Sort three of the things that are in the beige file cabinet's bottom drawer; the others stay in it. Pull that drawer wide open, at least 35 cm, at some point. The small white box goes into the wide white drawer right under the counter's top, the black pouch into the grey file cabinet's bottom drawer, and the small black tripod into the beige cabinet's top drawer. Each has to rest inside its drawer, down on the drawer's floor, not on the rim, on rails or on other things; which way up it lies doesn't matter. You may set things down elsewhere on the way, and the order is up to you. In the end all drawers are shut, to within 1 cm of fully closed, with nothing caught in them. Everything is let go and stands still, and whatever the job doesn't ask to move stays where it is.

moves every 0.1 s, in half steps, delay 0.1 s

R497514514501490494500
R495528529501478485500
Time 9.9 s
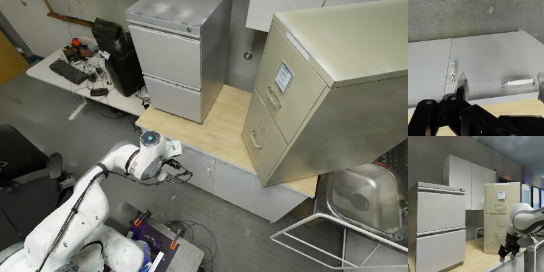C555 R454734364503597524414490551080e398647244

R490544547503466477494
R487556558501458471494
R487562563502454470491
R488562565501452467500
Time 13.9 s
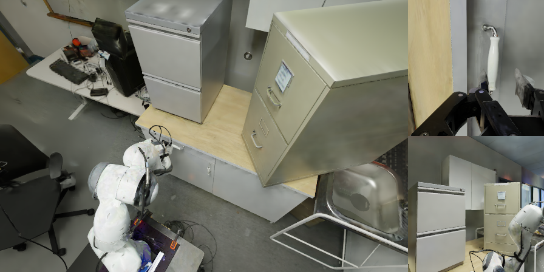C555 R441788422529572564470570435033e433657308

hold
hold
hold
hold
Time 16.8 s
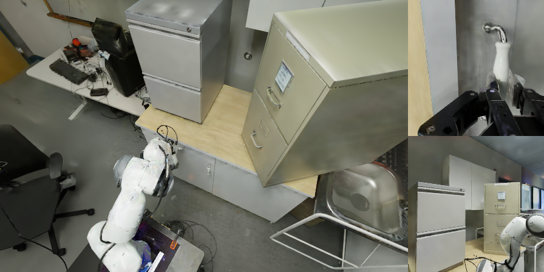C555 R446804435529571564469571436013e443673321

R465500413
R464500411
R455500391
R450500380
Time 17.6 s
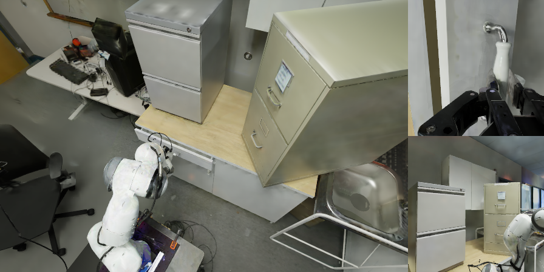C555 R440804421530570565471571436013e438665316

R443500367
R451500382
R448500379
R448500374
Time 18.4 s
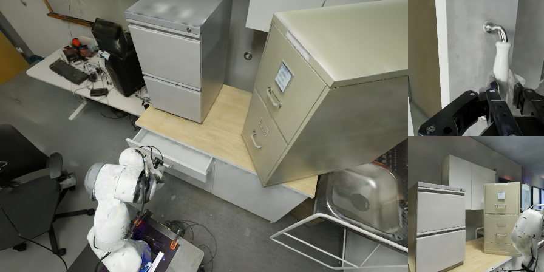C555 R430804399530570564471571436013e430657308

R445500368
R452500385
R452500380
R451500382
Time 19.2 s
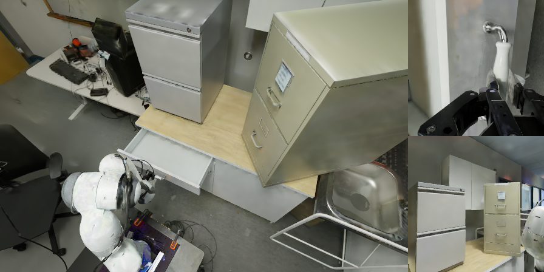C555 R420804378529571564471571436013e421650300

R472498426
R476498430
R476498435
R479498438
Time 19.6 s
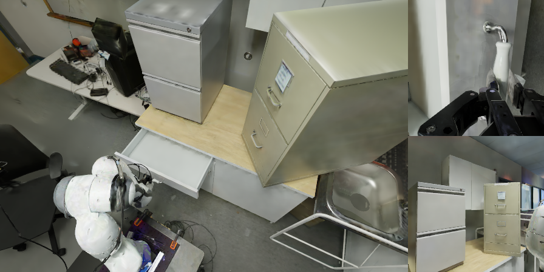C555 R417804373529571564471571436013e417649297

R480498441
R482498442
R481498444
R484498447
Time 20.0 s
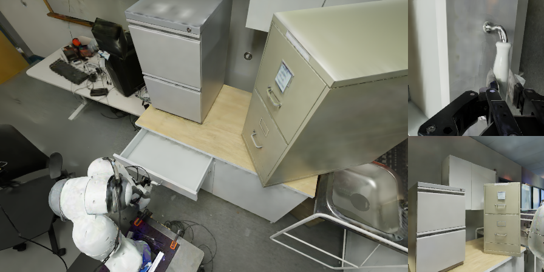C555 R416804370529571564471570435013e415648296

R485498453
R489498459
R490498462
R491498464
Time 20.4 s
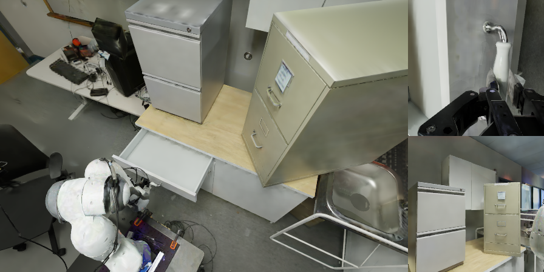C555 R415804368529571564471570435013e414648295

R491498464
R494498468
R496498476
R502498487
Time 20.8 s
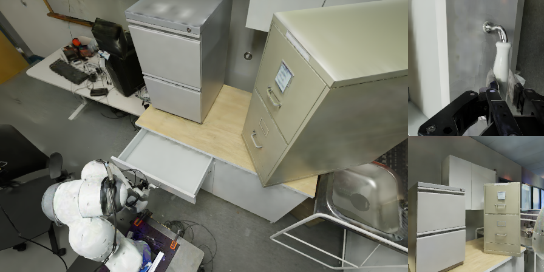C555 R413804365529571564471570435013e413647293

R506498496
R510498503
R511498505
R511498505
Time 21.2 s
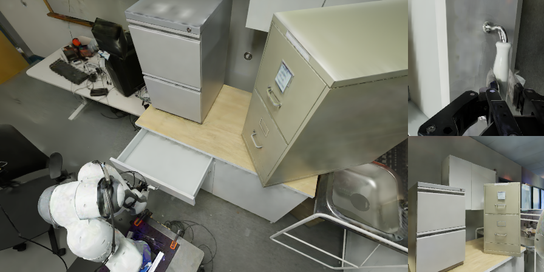C555 R412804363529571564471570435013e411647292

R511498505
R511498505
R511498505
R511498505
R511498505
R511498505
R511498505
R511498505
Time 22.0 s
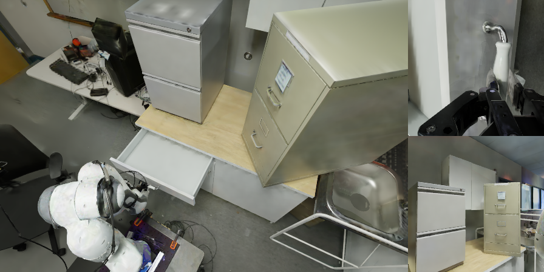C555 R412804363528572564470570435013e411647292

R511498505
R511498505501500498523
R511498505501500498523
R511498505501500498523
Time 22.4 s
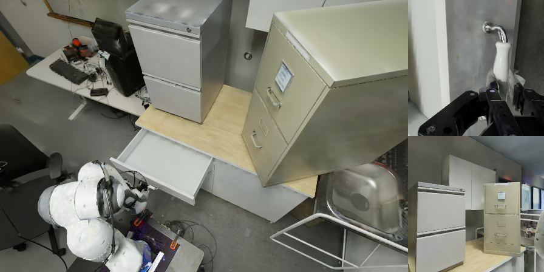C555 R413803363529572564470570435017e411647292

R496502504500498500515
R482504505500494500507
R482502509
R482502509
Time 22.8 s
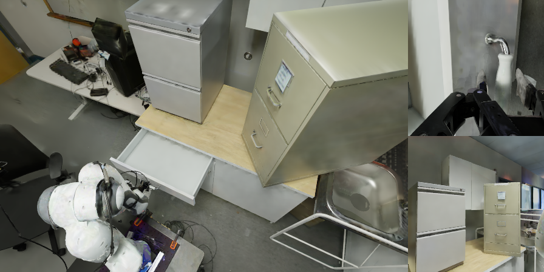C555 R416803362531571563468570436036e411646291

R482502509
R482502509
R486502506
R491504505
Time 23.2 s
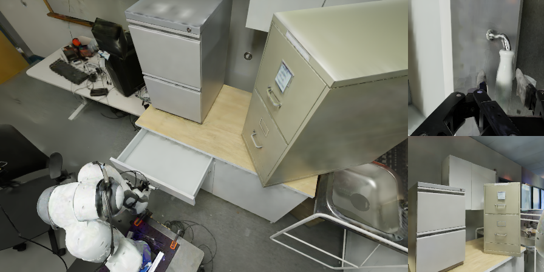C555 R415803363530571564470570436036e411646291

R495504502
R490478484
R483450467499502502500
R501416489499508502500
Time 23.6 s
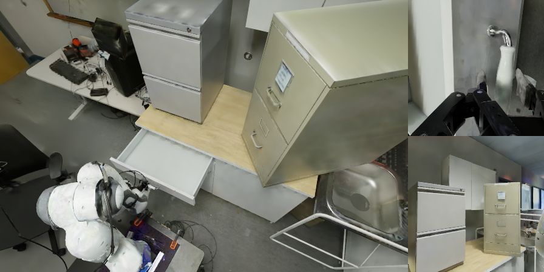C555 R413803363528571564470570435036e410646289

R528382516500514500500
R563366544502518496500
R585364562502520496500
R613368569504522496500
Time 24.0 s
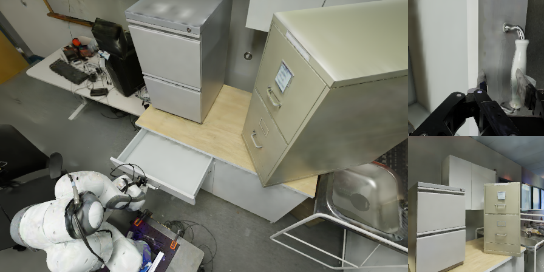C555 R414791365530574560467568434036e400644276

R594400553506518496500
R591418536502518501500
R581438522499518502500
R583442521499518502500
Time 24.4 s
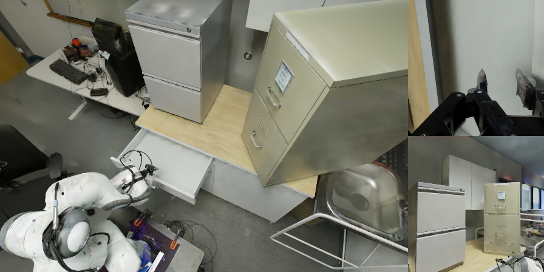C555 R429776375538570560464571439036e395644269

R585446522501518503500
R561460512500512504500
R561464512502514505500e488502507
R565464512502514505500e489502508
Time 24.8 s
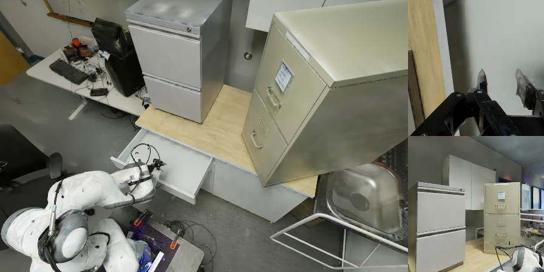C555 R441769379544570557461572443036e395644270

R577458516503516504500
R558466513501512503500
R558466513501512503500
R562468515503514504500
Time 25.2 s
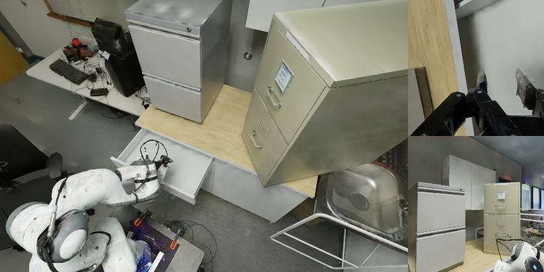C555 R452764381548569554457573446036e395644271

R573464516503516504500
R558472513502512505500
R562474515502512505500
R566476515502512505500
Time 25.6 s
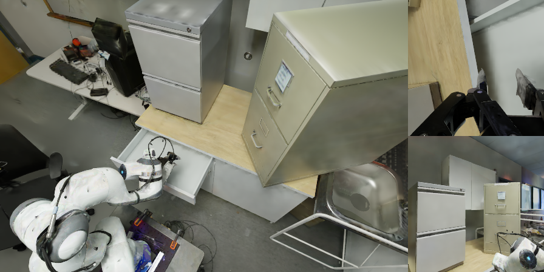C555 R463759383553567551455574450036e396644273

R578472518502514505500
R564478516502512505500
R568478516502514505500
R575476515502514505500
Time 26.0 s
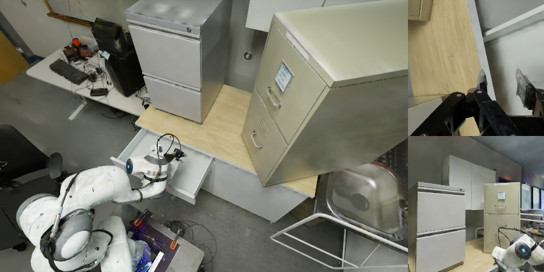C555 R472754385556567549453574453036e399644275

R586472516503516504500
R570478512503514504500
R572478513503514504500
R575476515502514505500
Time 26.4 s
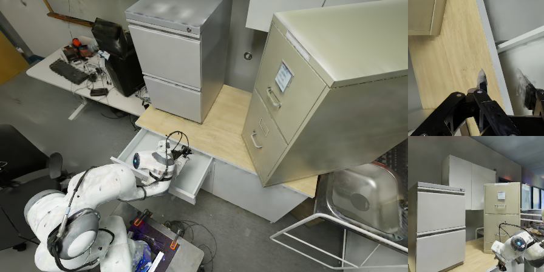C555 R483750386560566545450575457036e403644276

R586468516503516504500
R572476513503512504500
R572474513502512505500
R576474513502514505500
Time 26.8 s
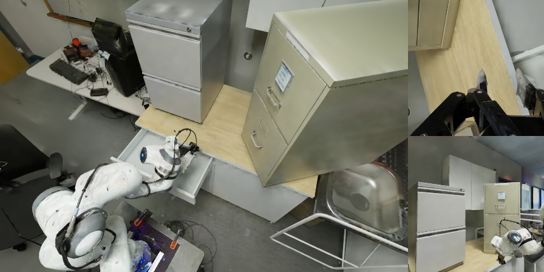C555 R494745388563565542448576460036e407644278

R587466514502516505500
R570474512503512504500
R572472513502512505500
R577472511502514505500
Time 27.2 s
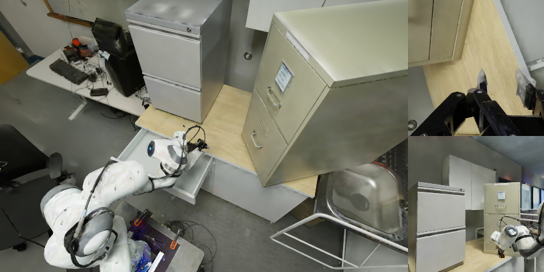C555 R504740389565565538445576464036e412644279

R586464511502516505500
R570472512502512505500
R573470511502512505495
R575468510502512505495
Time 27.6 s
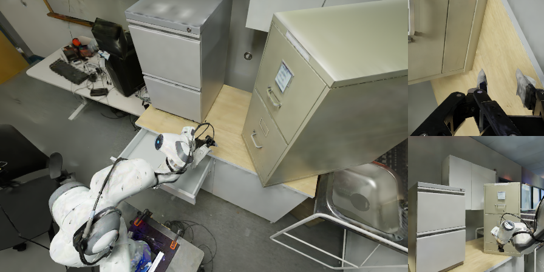C555 R514735390567566534443575467036e417644280

R585460508502514505500
R569468509502510505500
R587458509501514507500
R605448509502516510500
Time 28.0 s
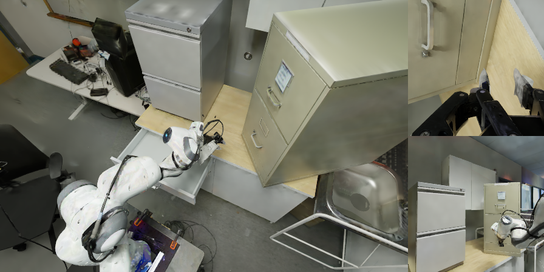C555 R525729390569566530441575471031e422645282

R626432506502518510500
R639424508502518510500
R631430506503518513500
R619436507503516513500
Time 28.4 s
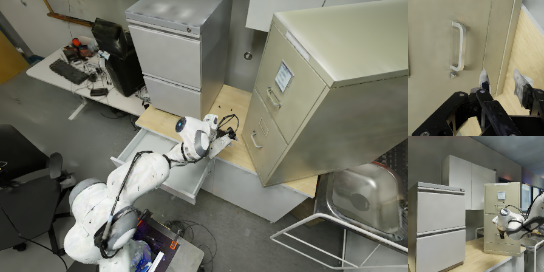C555 R541718390569568523436573476031e428647283

R581462511504510511500
R547482512503504508500
R522498511504502506500
R507502508
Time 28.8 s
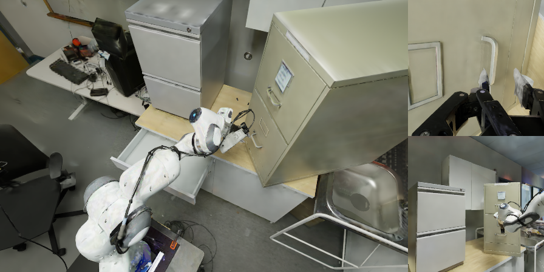C555 R553712390569570520433571479031e436649286

R503500504
R501498503
hold
hold
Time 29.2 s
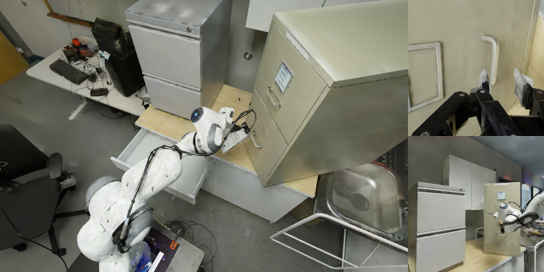C555 R554712390568571520432571480031e437649286

hold
hold
hold
hold
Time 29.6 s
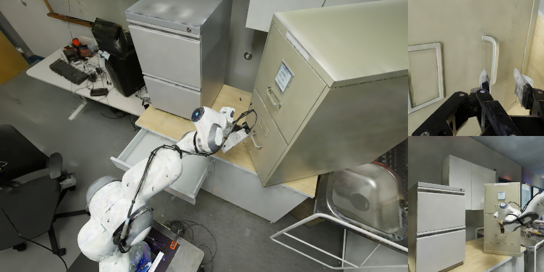C555 R554712390567571520431570481031e438650286

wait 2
R520522505
R540544509
R540542509
R551548510499502497500
R554546513
R552542517502504496500
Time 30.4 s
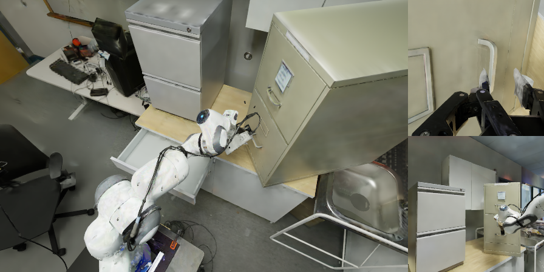C555 R558719391566573519430569479031e443652288

R549538518504504496500
R543530517504504496500
R536522513504504496500
R525510512504502496500
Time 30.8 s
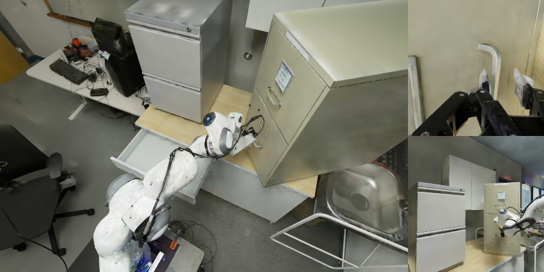C555 R564725392566573518430568479031e449656290

R518500509504502496500
R511496505504502496468
R507494504504502496468
R505494503504502496471
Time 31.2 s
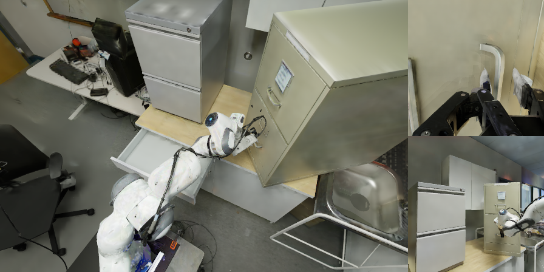C555 R566727393566573518430568479024e451658291

R505494503504502496480
R504496502504502496486
R504496502504502496485
R504496502504500497485
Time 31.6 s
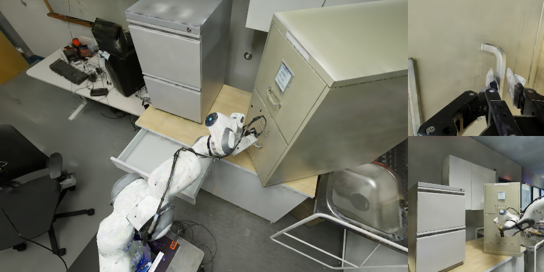C555 R566727393566573518430569480014e451658291

R504496502
R504498502
R504496502
R504496502
R492498498
R480498495
R464498491
R449498486
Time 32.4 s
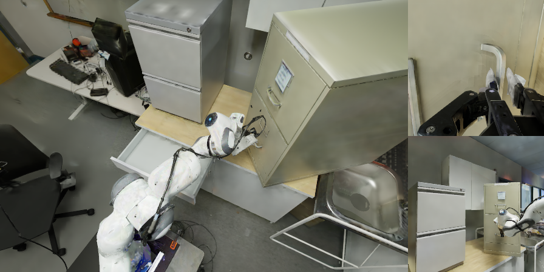C555 R566726393567572518430569481014e451657291

R419498478
R390498470
R394498470
R378498467
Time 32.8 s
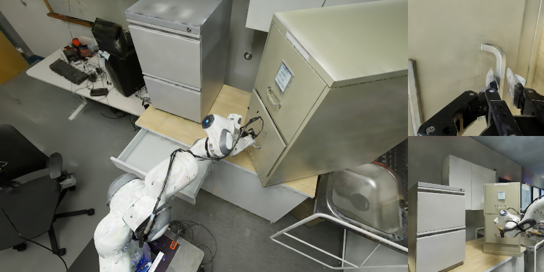C555 R563726392567571520431570481014e448655290

R371498463
R367498461
R359498460
R354496457
